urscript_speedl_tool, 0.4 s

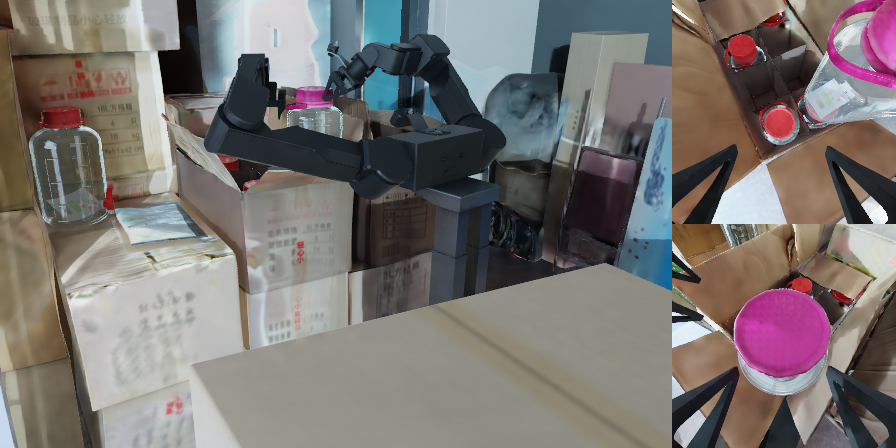R -11 234 1730, -69 69 23, 32 0 95, 100. L -207 272 1612, -2 82 57, 100 0 3, 100. Camera 1343, 0 34 94, 100 0 0

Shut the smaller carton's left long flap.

speedl(in_tool([0.002, 0.094, -0.071, -0.18, -0.22, 0.16]), a=5) # right
rq_move(51) # right
speedl(in_tool([0.006, 0.029, -0.009, 0.01, -0.02, -0.03]), a=5) # left
rq_move(0) # left
